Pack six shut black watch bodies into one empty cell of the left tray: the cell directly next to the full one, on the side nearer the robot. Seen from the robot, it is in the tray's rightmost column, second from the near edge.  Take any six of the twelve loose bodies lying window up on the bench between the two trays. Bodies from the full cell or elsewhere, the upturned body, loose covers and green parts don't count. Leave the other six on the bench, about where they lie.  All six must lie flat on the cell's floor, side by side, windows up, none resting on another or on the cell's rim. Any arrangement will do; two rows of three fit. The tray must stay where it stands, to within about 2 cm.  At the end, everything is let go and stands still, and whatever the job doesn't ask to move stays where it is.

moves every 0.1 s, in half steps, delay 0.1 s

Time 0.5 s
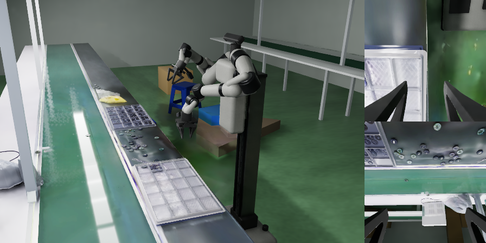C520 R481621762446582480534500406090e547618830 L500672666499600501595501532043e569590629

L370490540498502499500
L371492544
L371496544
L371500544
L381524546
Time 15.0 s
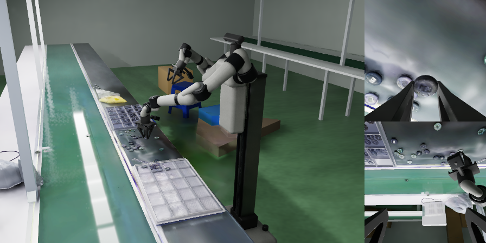C520 R481621762446582480534500406089e547618830 L450691709500600502585502447027e526609666

L558500376496464499500
L561504375498462499500
L560502377498462499500
L560500382499462502500
L560500383499462502500
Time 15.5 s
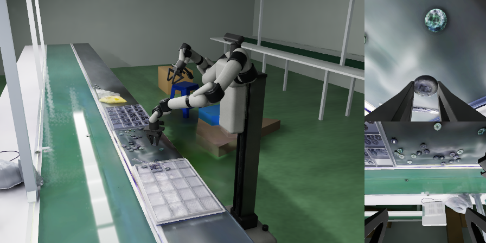C520 R481621762446582480534500406089e547618830 L465691680500600501597500477027e541604645

L562502382498462499500
L562502384498462499500
L563502387500462500500
L563502387500462500500
L561508392500464500500
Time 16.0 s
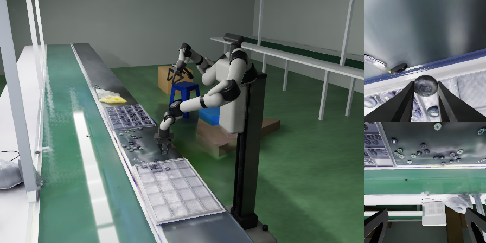C520 R481621762446582480534500406089e547618830 L480691651500600501599500511027e556599633

L557512402500466500500
L543516430500476500500
L529516455500484500500
L513516483500492500500
L504516495
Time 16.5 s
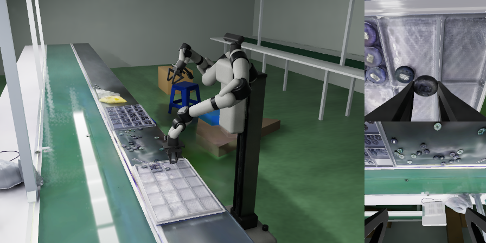C520 R481621762446582480534500406089e547618830 L489694636500600500595500530027e565597629

L501514498
L498510499
L495506502
L494504504
L495502507
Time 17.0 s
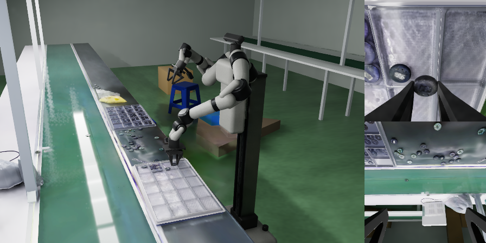C520 R481621762446582480534500406089e547618830 L490695634501600500595499531027e565598629

L495502507
L496502505
L497502503
L497500503
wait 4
L501504498
L503510499
L503512499
L503510499
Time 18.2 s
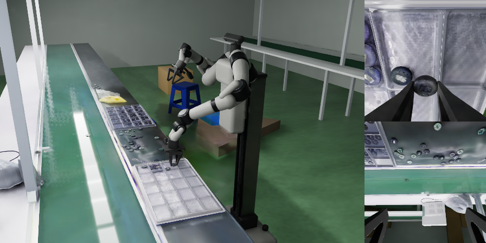C520 R481621762446582480534500406089e547618830 L490697635500600500595500531027e565598629

L500506500
hold
hold
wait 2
L499498502
L499496504
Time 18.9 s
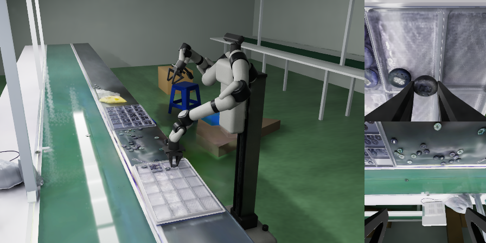C520 R481621762446582480534500406089e547618830 L490698635500600500595500531027e565599629

L499496504
hold
hold
hold
hold
L499498504
L499498504
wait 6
L499500497500500500516
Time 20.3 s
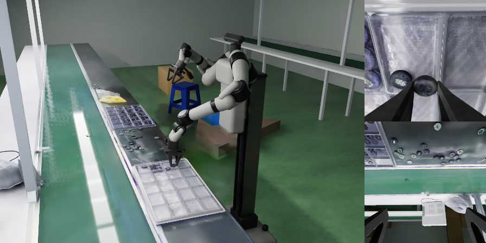C520 R481621762446582480534500406089e547618830 L489697635500600500595500531027e564599629

L500500500500500500516
L500500500500500500511
hold
hold
hold
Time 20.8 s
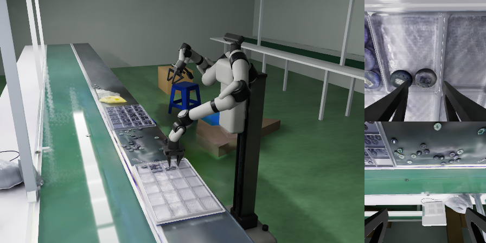C520 R481621762446582480534500406089e547618830 L489697635500600500595500531041e565598629

hold
L500484500
L500468500
L510442497
L522424487
L553418472
L577420464
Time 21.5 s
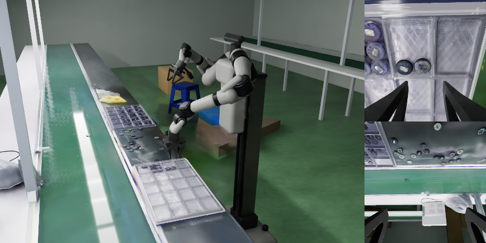C520 R481621762446582480534500406089e547618830 L492682636499600501596501529041e572589629

L613450454
L626470452
L625486456
L619496460
L582494468
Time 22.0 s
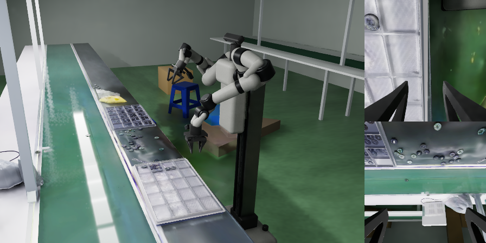C520 R481621762446582480534500406089e547618830 L521676627501600501595499531041e592574630

L556496476
L523496489
L511498500
hold
hold
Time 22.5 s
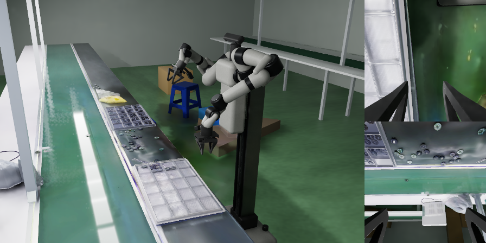C520 R481621762446582480534500406089e547618830 L528675624501600500595499532041e599570632

hold
hold
hold
hold
hold
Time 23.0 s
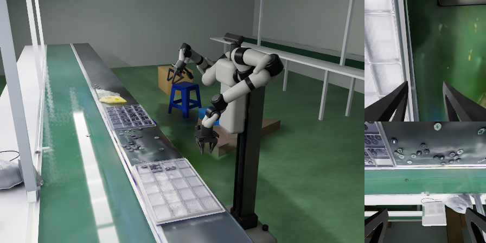C520 R481621762446582480534500406089e547618830 L529675624500600500595500531041e599570632

R500498500e500500500
R496498499494502498500e498500499
R491496497489506494500e496502501
R482494496483510489500e490504498
R476488496478512490500e488506498
R470484493473514488500e486506497
R465482491469518485500e484506498
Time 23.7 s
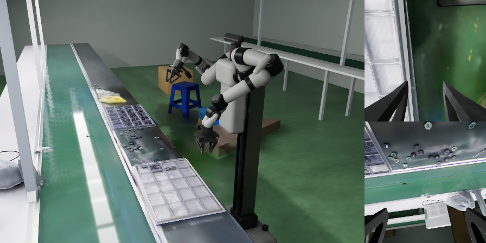C520 R477621760452583472526483405089e545619830 L529675624500600500595500531041e599570632

R458480491466520483500e480506497
R452478491462522482500e478508496
R445476493459524479500e476508496
R441476493458524476500e472508494
R436478494458526476500e471508492
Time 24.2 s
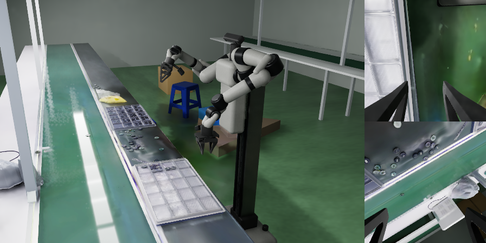C520 R465617758462580453500449414089e539621829 L529675624500600500595500531041e599570632

R430480494456528473500e471508492
R426484494457528472500e467506490
R421490495458530470500e466506488
R420496492458532470500e466506488
R419504489460532468500e465504485
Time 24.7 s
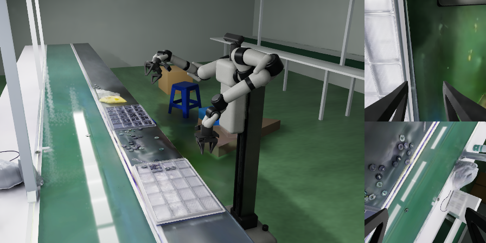C520 R446616755469568433462427444089e531622826 L529675624500600500595500531041e599570632

R421516490464530465500e463502484
R422526486469530463500e462500482
R426536481473532463500e463498480
R434544478477530464500e463496480
R441554476481530463500e463494478
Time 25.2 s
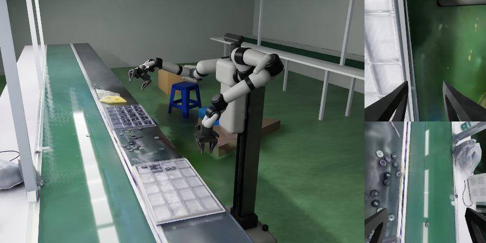C520 R428628750472560425425438478089e522622822 L529675624500600500595500531041e599570632

R448566473488530462500e463492478
R460572468494528464500e464490476
R471574468500526466500e466488477
R483578470503524467500e468486476
R493580472509522469500e470484476
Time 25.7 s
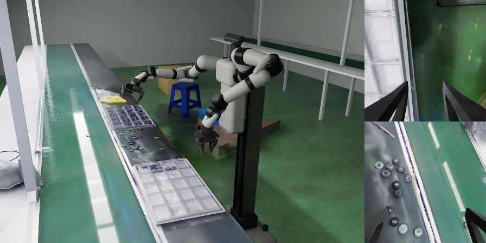C520 R420651743477567429405469501089e514620816 L529675624500600500595500531041e599570632

R503582480515520471500e472482477
R510578484518518475500e474482478
R516574491521518478500e476482478
R522568497522516480500e478482479
R524562504523514483500e482482480
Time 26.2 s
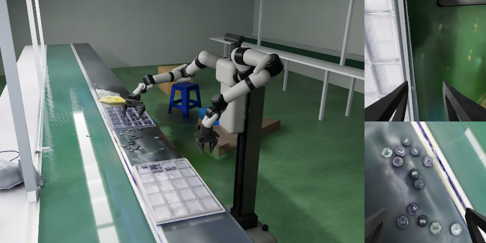C520 R426674739486583446401492514089e508616811 L529675624500600500595500531041e599570632

R523554513524512486500e482482480
R524546517526510488500e485482482
R521538518524508492500e487482484
R518530520521506495500e490484488
R515524518517506495500e491488488
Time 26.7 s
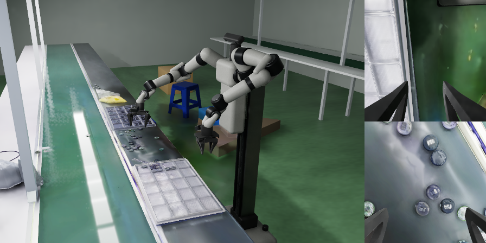C520 R433688744493594466402500521089e505612807 L529675624500600500595500531041e599570632

R508518518514504497500e493490491
R506512513511504498500e495492492
R504504506507502498500e496496494
Re499498497
hold
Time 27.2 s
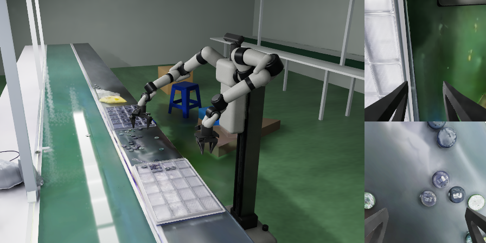C520 R435691747494596474403501523089e503610805 L529675624500600500595500531041e599570632

hold
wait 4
R500506500500500500460
R499510502500500500460
R500522500500500500469
R500534500500500500489
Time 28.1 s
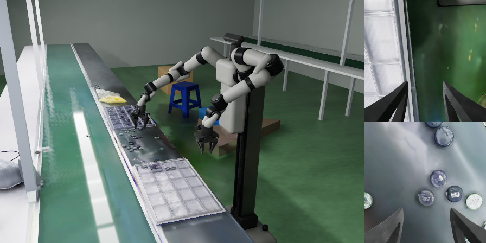C520 R434692748494597475403500524043e503611804 L529675624500600500595500531041e599570632

R503548497
R503552497
R503546497
R502538494
R499524496
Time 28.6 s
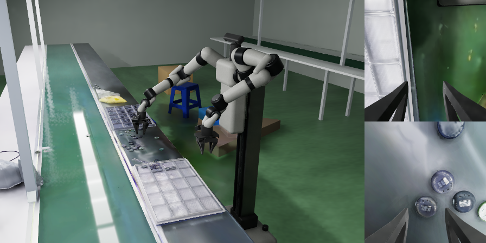C520 R435703748495597475403501524042e503616802 L529675624500600500595500531041e599570632

R499514496
R499508497499498502478
R501504498499498502478
R501502498497500501490
R499502497497500501495
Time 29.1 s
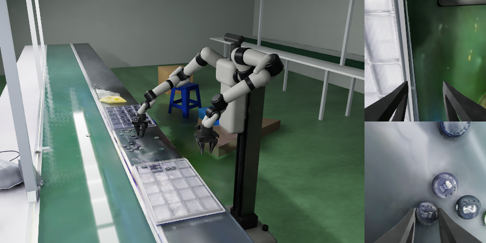C520 R435704748495597475403501524027e503618801 L529675624500600500595500531041e599570632

R501504498499500502494
R503504499499500502494
R502504501500500500505
R504504499
hold
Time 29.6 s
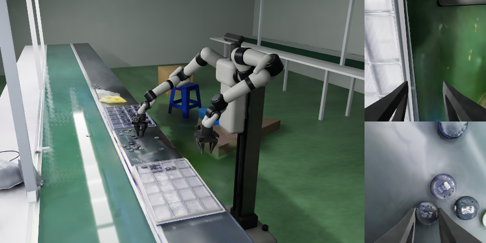C520 R434704747493597475403500524027e503617802 L529675624500600500595500531041e599570632

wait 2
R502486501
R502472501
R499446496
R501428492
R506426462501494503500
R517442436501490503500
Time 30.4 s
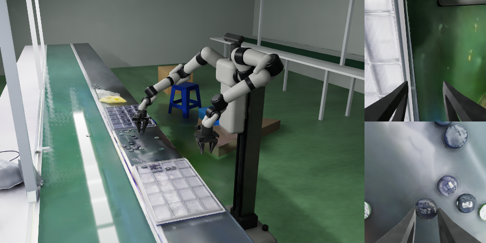C520 R436694744494597474403500522020e503614802 L529675624500600500595500531041e599570632

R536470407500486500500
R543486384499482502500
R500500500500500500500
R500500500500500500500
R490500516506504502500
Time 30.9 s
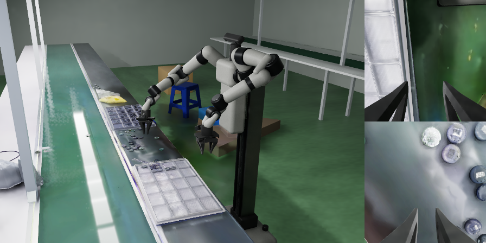C520 R442692733497597474401501516020e501614798 L529675624500600500595500531041e599570632

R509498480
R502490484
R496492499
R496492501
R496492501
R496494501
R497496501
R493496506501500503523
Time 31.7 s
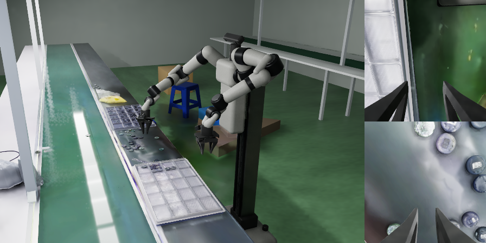C520 R444693729499597474401503514020e501614799 L529675624500600500595500531041e599570632

R491498512502500501523
R479500533501502503512
R471500549499504502500
R461508573501508503500
R460518579501508503500
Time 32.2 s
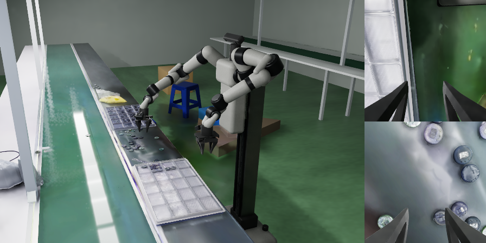C520 R438691737495596474401499517042e502613801 L529675624500600500595500531041e599570632

R475528561502506501500
R487532542
R494528517
R498526506
R501520498
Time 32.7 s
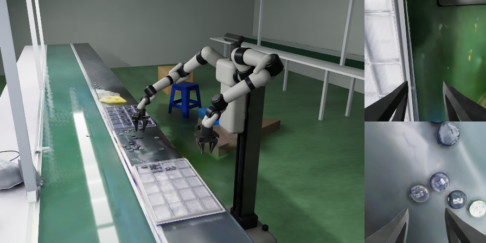C520 R434697748494597476402499520042e503613803 L529675624500600500595500531041e599570632

R502516494
R499508497
R498504499
R499502497
R499504497
R499504497
hold
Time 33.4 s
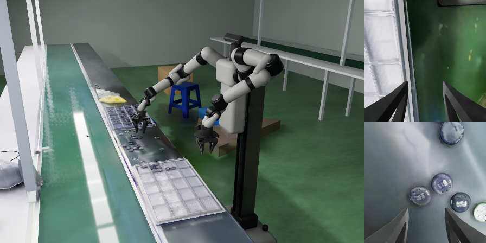C520 R435699747494597475402499520042e503614803 L529675624500600500595500531041e599570632

hold
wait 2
R500500500500504500500
R500500500500508500500
R501500496500522500500
R505502493498534499500
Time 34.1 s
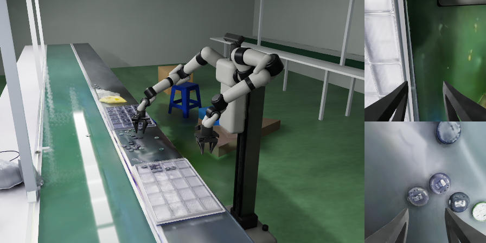C520 R434699748492597476404499527042e503617802 L529675624500600500595500531041e599570632

R508502484498544499500
R510504484499552497500
R513510481499550497500
R515514482499546497500
R516520485498532495500
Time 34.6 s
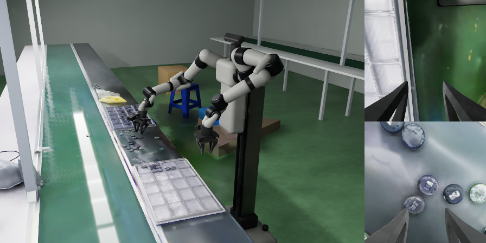C520 R433699746480596481425498566042e505627798 L529675624500600500595500531041e599570632

R516522485498520495500
R512516491499510497500
R506512496
R504514499e493490502
R503514499e493486502
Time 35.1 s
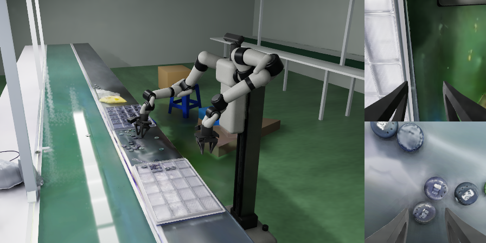C520 R435703743480596481432500573042e507635794 L529675624500600500595500531041e599570632

R501508503
R493502508
R495502507
R499502504
R501502504503500499478
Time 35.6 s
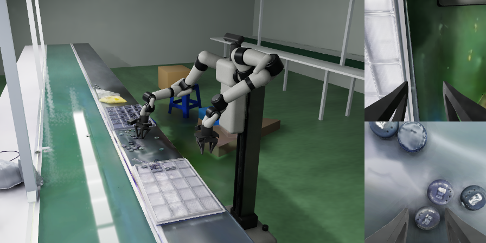C520 R435705743481596481431501573042e507634794 L529675624500600500595500531041e599570632

R501502504502500501478
R504502501503498499490
R502500501502498501495e497492503
R503500499500500500495
R501502504501500498495
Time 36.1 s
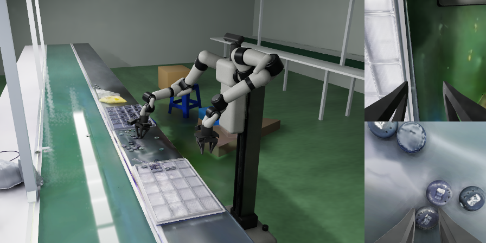C520 R435705743480596481431500572026e506634794 L529675624500600500595500531041e599570632

R499500504500500500505
R501502504
hold
hold
hold
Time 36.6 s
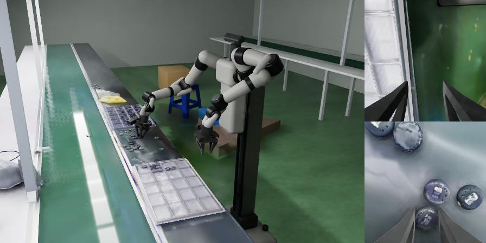C520 R434705744480596482431500573026e506633795 L529675624500600500595500531041e599570632

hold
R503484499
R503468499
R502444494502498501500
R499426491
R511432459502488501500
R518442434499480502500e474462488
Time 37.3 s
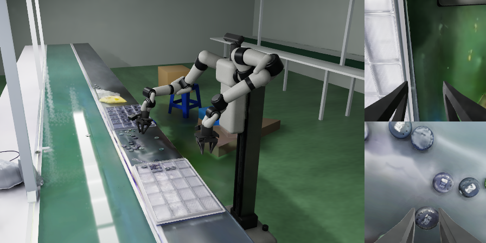C520 R437694741482597482429500570023e505631794 L529675624500600500595500531041e599570632

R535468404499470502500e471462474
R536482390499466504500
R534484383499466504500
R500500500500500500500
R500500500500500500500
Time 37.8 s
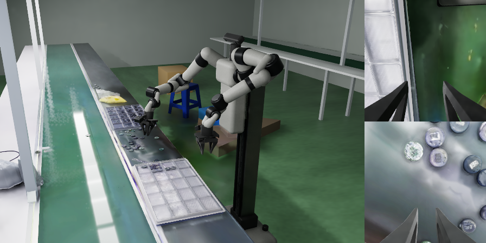C520 R448690718488596476415503552020e501626789 L529675624500600500595500531041e599570632

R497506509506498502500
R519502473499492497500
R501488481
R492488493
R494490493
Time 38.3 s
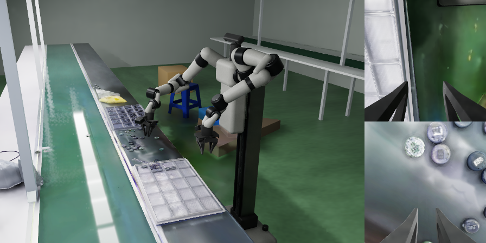C520 R448693721488597480415500552020e501626789 L529675624500600500595500531041e599570632

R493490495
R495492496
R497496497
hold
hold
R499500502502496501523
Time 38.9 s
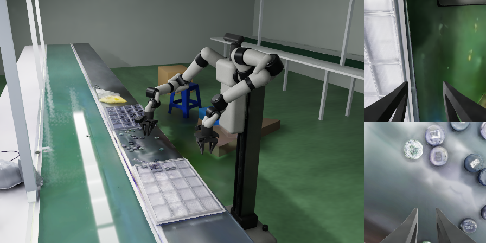C520 R447692721488597479415500552020e500625790 L529675624500600500595500531041e599570632

R499500502502494501523
R496500511504482501512
R494504523508472501500
R485500535512462502500e483412513
R479492535511456504500e486414510
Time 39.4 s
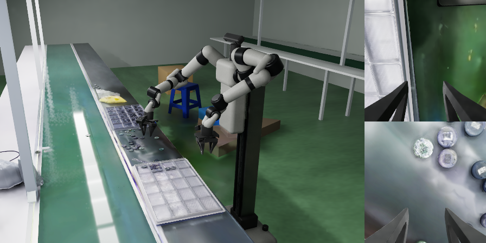C520 R448693721492597479406500533042e498616791 L529675624500600500595500531041e599570632

R477490539511454504500
R477492539511454506500
R484498539511452504500
R486500539512452502500
R484498539512454502500
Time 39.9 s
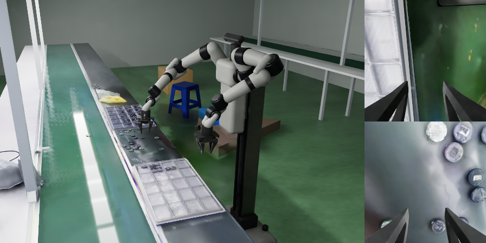C520 R444692728498599484401496488042e497601793 L529675624500600500595500531041e599570632

R484498539512454502500
R488502538512452502500
R489504541512452502500
R489504541512454502500
R487504540512454502500
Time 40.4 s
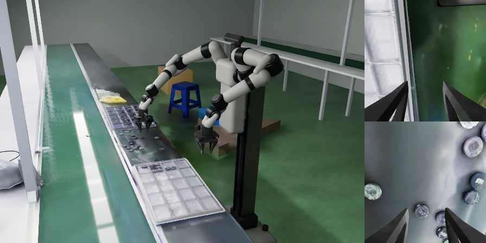C520 R441691735500600491416495445042e497596793 L529675624500600500595500531041e599570632

R488512538513456500500
R491520537513458500500
R495526526508470501500
R501530509504480499500
R503532503503490499500
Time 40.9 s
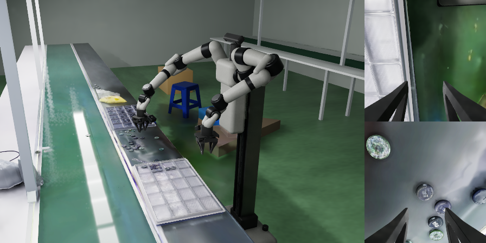C520 R439695742500600499438500422042e497597793 L529675624500600500595500531041e599570632

R504530501
R503524499
R502518501
R502512501
R502508501
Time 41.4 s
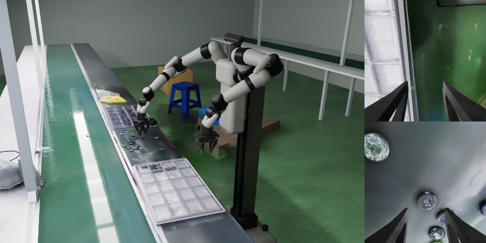C520 R439699742501600500439500421042e497599791 L529675624500600500595500531041e599570632

R500506500
R499506502
R501506503
R502506501
hold
hold
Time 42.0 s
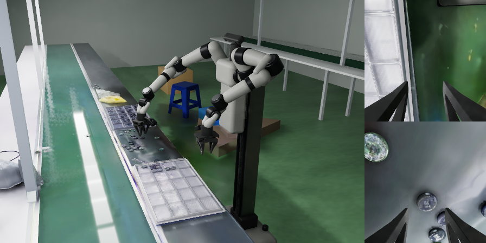C520 R439700742501600500439500421042e496600791 L529675624500600500595500531041e599570632

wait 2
R499508502
R497516501
R498524499
R499526496
R502520494
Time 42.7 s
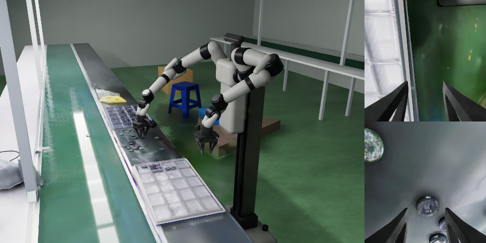C520 R438704743500600500439500421042e496602790 L529675624500600500595500531041e599570632

R501514496
R498504499500500500478
R500504500500500500479
R502504501500500500490
R504504501500500500495
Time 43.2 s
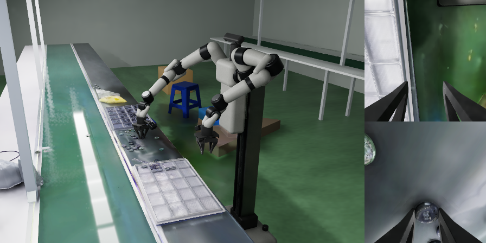C520 R438705742500600500439500421026e496604789 L529675624500600500595500531041e599570632

R503504503500500500495
R501502503500502500495
R501502503500502500505
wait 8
R502498501
R502494501
R502488501
R501482503
R497478503
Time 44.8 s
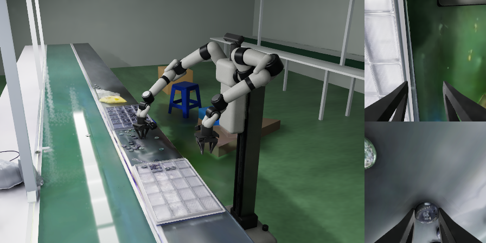C520 R439705741501600499439499421027e496603789 L529675624500600500595500531041e599570632

R492478504
R491480501
R493486502
R495488502
R495488502
